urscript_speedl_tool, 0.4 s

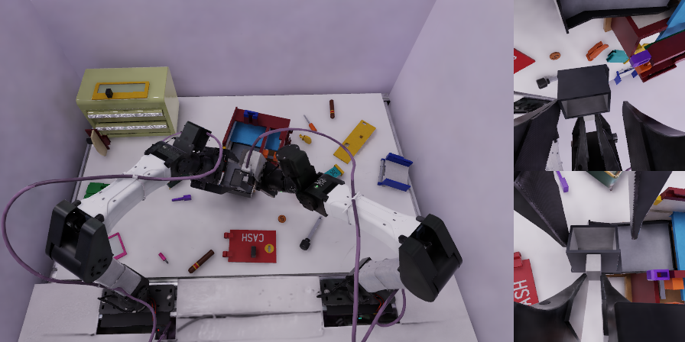R -4 786 433, -78 50 37, 28 -26 92, 14. L -56 785 451, 47 83 30, 21 -43 88, 67. Camera 958, 1 86 51, 100 -1 0

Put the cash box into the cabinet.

speedl(in_tool([-0.001, -0.002, 0.001, 0.01, 0.00, 0.00]), a=5) # right
rq_move(255) # right
speedl(in_tool([0.002, -0.002, -0.059, 0.01, 0.00, -0.01]), a=5) # left
rq_move(57) # left
